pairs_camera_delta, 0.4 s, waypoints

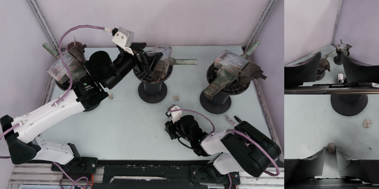R 133 153 1012, -52 -28 81, 78 -55 30, 40. L 28 -150 683, 69 -70 20, 68 52 -52, 75. Camera 967, -4 -52 -85

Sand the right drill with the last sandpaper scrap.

R: position x=-1 y=-1 z=+0 rotation rx=+0.4 ry=-0.3 rz=+0.2 grip=-13 | L: position x=+0 y=+0 z=+0 rotation rx=-0.1 ry=-0.1 rz=+0.1 grip=+1
